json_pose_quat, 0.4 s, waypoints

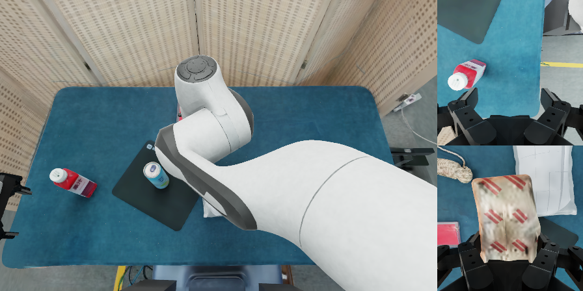R 490 52 220, 2 1 -100, -100 -2 -2, 67. L 269 460 298, 0 0 -100, -100 -1 0, 85. Camera 209 5 860, 40 1 -92, 3 -100 0
{"right": {"position": [0.490, 0.052, 0.220], "rotation": [0.010, -0.714, 0.700, -0.002], "gripper": 0.067}, "left": {"position": [0.269, 0.460, 0.298], "rotation": [0.001, 0.711, -0.703, -0.001], "gripper": 0.085}}

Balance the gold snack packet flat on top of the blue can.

{"right": {"position": [0.425, 0.207, 0.215], "rotation": [0.005, -0.750, 0.661, -0.006], "gripper": 0.027}, "left": {"position": [0.270, 0.460, 0.298]}}
